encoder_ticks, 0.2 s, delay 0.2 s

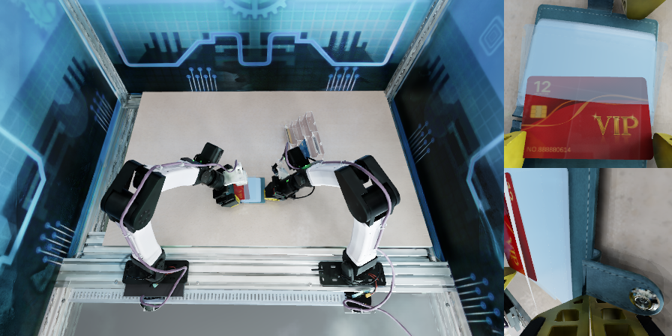R joints 28 108 51 -14 -39 29, 260 -46 12, -7 68 -73, 7 -73 -68, 0. L joints -28 102 51 -16 28 48, 284 69 23, 7 -57 -82, -99 -15 1, 84. Camera -159 -6 953, 50 1 -87, 1 -100 -1
2365,3274,2628,1888,1607,2382,0,1732,3214,2632,1865,2369,2589,84

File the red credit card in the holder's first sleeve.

2365,3278,2626,1887,1611,2374,0,1759,3194,2614,1838,2356,2623,74
